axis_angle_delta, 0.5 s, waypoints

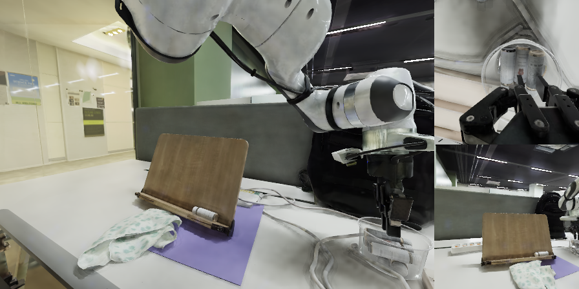R 585 -509 75, -13 -8 -99, 99 -2 -13, 26. Camera 84 -326 303, 89 45 -13, 45 -89 2

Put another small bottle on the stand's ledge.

position: 1.0 -0.7 -1.8; rotation: -0.57 -0.77 0.29 1.7; gripper: 2.6
